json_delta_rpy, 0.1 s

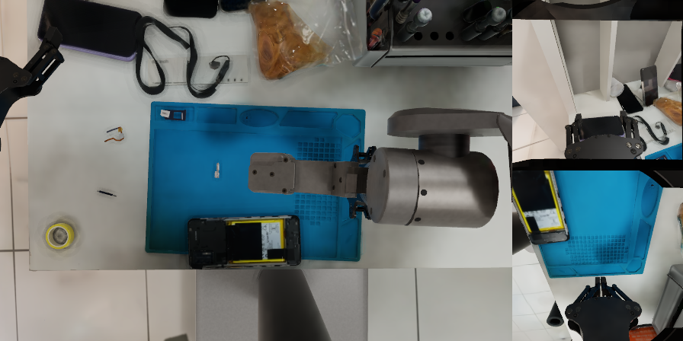R 288 -65 54, -1 0 -100, 100 -5 -1, 2. L 463 326 160, 92 -26 -29, -26 -96 4, 72. Camera 306 60 618, -1 1 -100, -1 -100 -1

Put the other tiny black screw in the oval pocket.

{"right": {"position": {"x": 10.6, "y": 10.8, "z": 0.1}, "rotation": {"roll": -0.1, "pitch": -0.1, "yaw": 0.2}, "grip": 0.00}}
